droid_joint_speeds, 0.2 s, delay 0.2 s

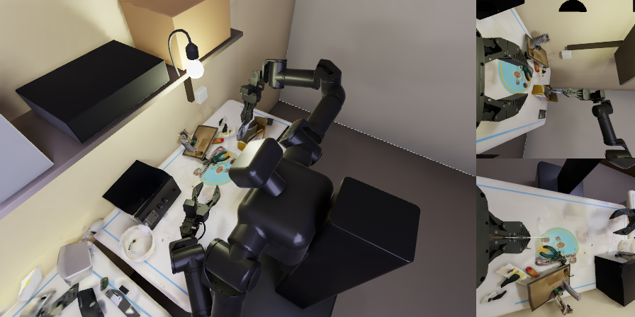R joints -32 -106 41 -100 -39 -3 79, 358 -446 234, 0 41 -91, 100 -4 -1, 2. L joints 10 37 -22 -132 22 18 -33, 314 -49 181, 31 -94 -17, -95 -31 0, 65. Camera -88 354 1123, 32 -51 -80, -85 -52 0

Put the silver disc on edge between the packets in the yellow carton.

[-0.02, -0.07, 0.11, 0.15, 0.00, -0.09, -0.03, 1.00, 0.00, 0.00, 0.00, 0.00, 0.00, 0.00, 0.00, 0.39]
